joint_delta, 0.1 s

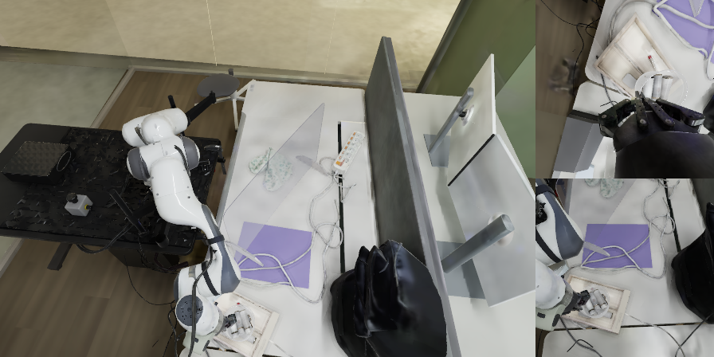R joints -57 53 -8 -70 17 122 -6, 660 375 131, -5 11 -99, -42 90 12, 4. Camera 823 548 1266, -58 -6 -81, -11 99 0

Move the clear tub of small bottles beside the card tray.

R478588503631488455477496
